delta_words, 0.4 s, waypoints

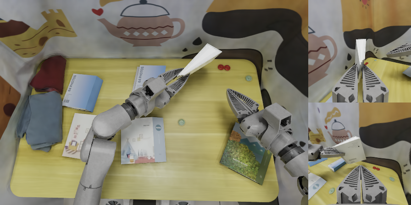R 252 616 247, -39 39 84, 91 3 41, 0. L 98 610 320, 73 26 63, 62 15 -77, 15. Camera 780, -1 94 33, 100 2 0

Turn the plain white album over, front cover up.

R down 1 tipaway 0 L right 10 up 1 near 10 tipnear 29 ccw 12 tipright 27 close 15
